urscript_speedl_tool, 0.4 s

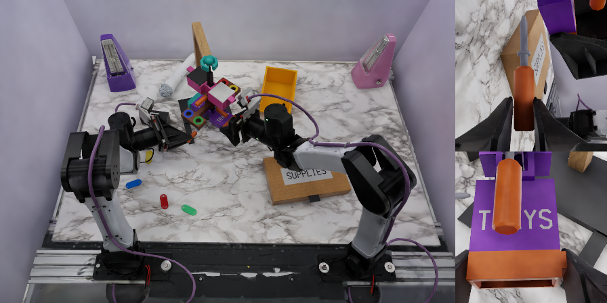R 17 810 567, -75 22 62, 64 2 77, 55. L -109 831 529, 88 12 46, 21 -96 -16, 13. Camera 936, 1 87 50, 100 -1 0

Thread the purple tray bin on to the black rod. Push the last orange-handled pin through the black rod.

speedl(in_tool([-0.002, -0.001, 0.000, 0.00, 0.01, -0.01]), a=5) # right
rq_move(126) # right
speedl(in_tool([0.019, 0.004, 0.015, -0.02, 0.01, 0.03]), a=5) # left
rq_move(255) # left
